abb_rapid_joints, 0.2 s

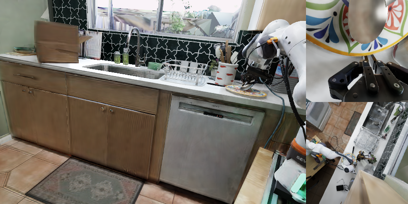R joints -41 49 -35 -70 48 126 -10, 722 393 19, 16 31 -94, -25 93 26, 13. Camera -715 113 286, 73 59 -35, 66 -75 10
MoveAbsJ [-41.4,49.5,-35.1,-70.5,47.7,125.8,-9.8], vmax, fine, tool0;
g_MoveTo 12.7;

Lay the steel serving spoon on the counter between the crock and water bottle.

MoveAbsJ [-34.4,39.9,-36.3,-86.7,47.2,132.8,-13.6], vmax, fine, tool0;
g_MoveTo 13.1;
